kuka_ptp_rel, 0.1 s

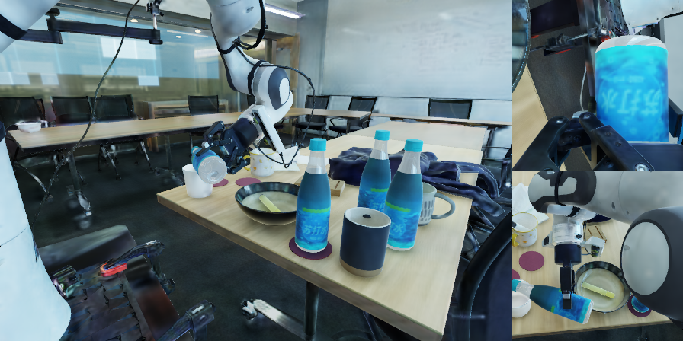R joints 7 46 16 -87 3 70 -64, 391 189 139, -88 -14 -46, -48 14 87, 65. Camera 91 -380 325, 60 74 -30, 78 -62 0

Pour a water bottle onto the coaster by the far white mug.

GRIP(24.9)
